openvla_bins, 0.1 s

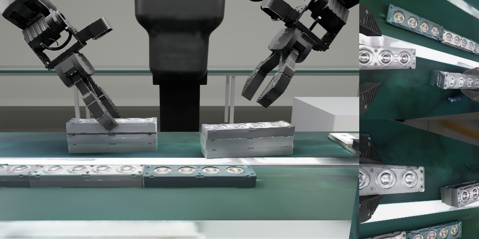R -157 7 707, 54 81 22, 4 23 -97, 54. L 165 -41 672, -54 84 11, -17 -24 96, 82. Camera 241, 0 -97 -24

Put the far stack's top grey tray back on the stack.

128 129 128 128 128 129 174 128 128 128 128 128 128 193
